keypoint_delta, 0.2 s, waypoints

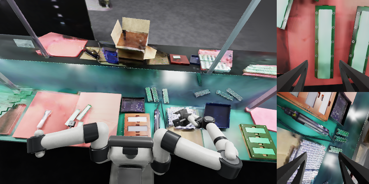R 294 954 426, -47 80 38, -33 -56 76, 61. L -475 1160 357, 2 92 38, 99 1 -10, 61. Camera 1235, 2 83 56, 100 -3 0

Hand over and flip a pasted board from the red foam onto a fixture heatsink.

R500500500501503497498498503 L502527499505500497496500499
